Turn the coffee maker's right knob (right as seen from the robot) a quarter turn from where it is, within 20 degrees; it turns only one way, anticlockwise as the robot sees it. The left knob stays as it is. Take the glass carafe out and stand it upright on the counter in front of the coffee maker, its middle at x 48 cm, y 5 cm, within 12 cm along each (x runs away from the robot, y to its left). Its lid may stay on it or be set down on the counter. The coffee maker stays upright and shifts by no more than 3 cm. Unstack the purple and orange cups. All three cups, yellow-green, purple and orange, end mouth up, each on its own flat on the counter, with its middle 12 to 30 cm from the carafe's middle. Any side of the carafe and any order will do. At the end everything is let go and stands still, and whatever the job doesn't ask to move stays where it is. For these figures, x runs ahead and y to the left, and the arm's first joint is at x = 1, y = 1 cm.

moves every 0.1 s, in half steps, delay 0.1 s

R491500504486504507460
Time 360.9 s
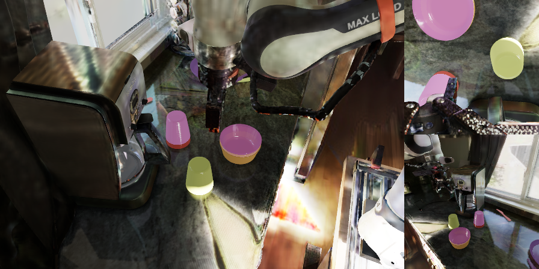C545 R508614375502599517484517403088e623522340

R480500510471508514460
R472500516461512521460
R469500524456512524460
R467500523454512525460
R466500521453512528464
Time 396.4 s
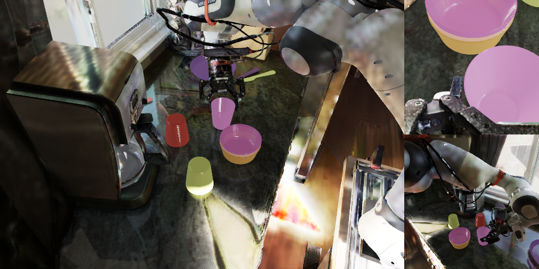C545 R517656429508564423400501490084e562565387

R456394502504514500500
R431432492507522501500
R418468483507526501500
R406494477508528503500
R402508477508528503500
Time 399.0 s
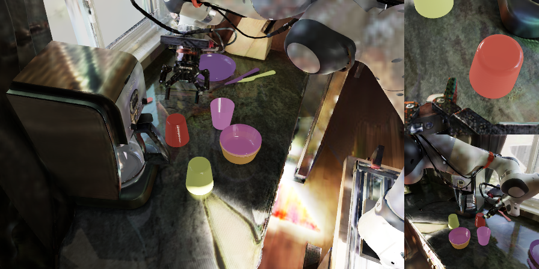C545 R484646426485574434403501523088e561559380

R500496496
hold
R501506502
R499506503
R499504503
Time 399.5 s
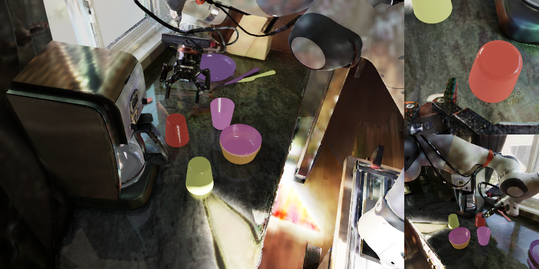C545 R484645425483573434403500525088e562558379

R497504504
R497502504
R497502504
R499504503
R499504503
R491526487
R484548472
R480562461
R486556462
R491548464
R496536469
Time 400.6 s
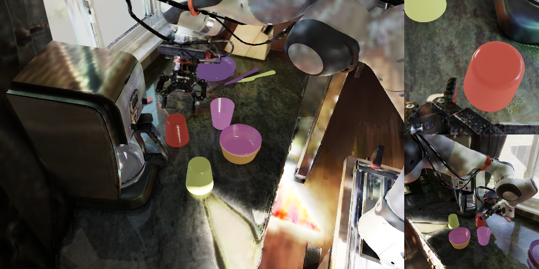C545 R481652420484573434403500524088e560559377

R499530471
R501526475
R502522477
R501518479
R502516481
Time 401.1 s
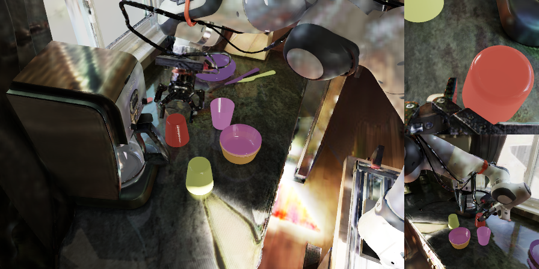C545 R480658416484573434403501524088e559560375

R502516481
R502516481
R503514483
R503508487
R505504491
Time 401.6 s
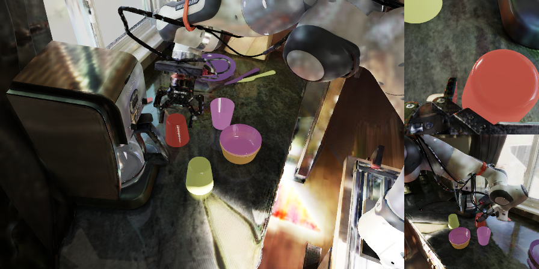C545 R479660414484573434403501524088e558560374

R504502494
R504502494
R504502494
R504500494
R504498496
R504496498
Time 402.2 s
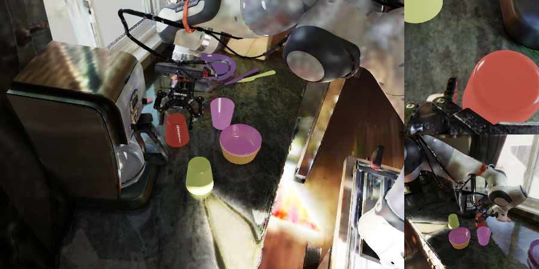C545 R479661413484573434403500524088e558560374

R502494499
R502494499
R502496499
R503498501
hold
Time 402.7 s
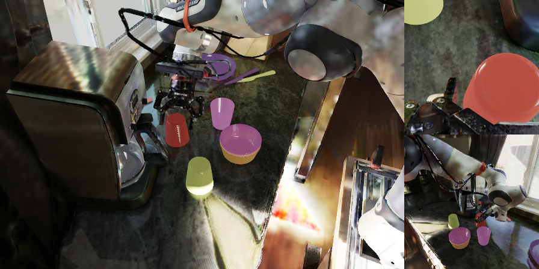C545 R479660413483573434403500524088e559559374

hold
hold
hold
R501502502500500500460
R498502501499500498460
R498502501499500498460
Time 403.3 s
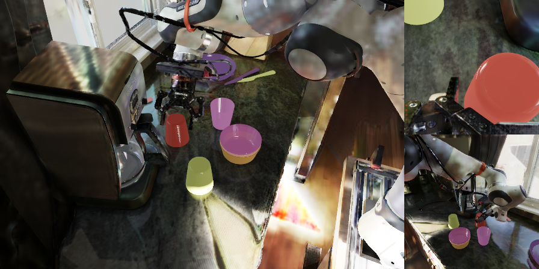C545 R480660413483573434403500524081e559559374

R498502501499500498460
R498502501499500498460
R498502501499500498460
R498502501499500498460
R498502501499500498460
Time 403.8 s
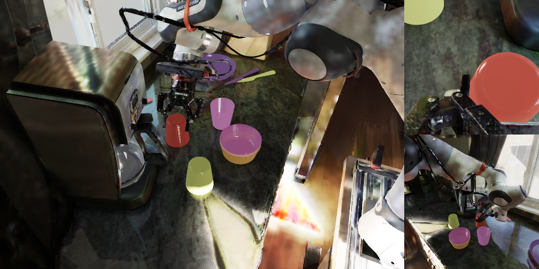C545 R480660413483573434403500524065e559558373

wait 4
R498458501508498498490
R499416503516498496490
R500372504525496497490
R502338504532494497490
R505320502538494499490
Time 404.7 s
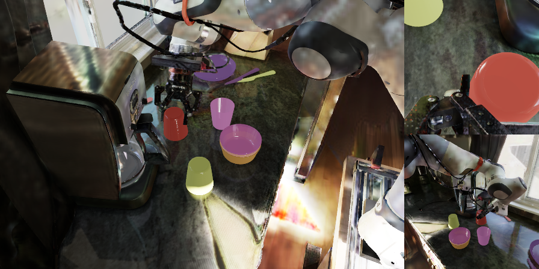C545 R478652414486578439403500523065e560555370

R510318502540496500490
R518342482545496500490
R525366461549494500490
R535414431549494500490
R543450407547492499490
